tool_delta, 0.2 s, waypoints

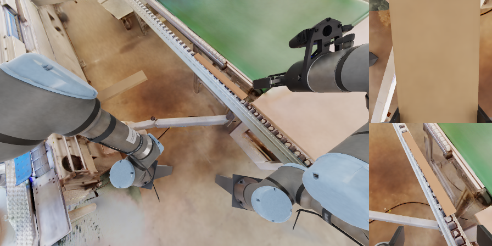R 254 358 277, -12 82 56, 98 2 19, 87. L -628 641 411, 3 100 0, -52 1 86, 82. Camera 773, -7 94 35, 100 8 0

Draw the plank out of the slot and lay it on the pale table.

R516456520506504490500 L411431473501500528479
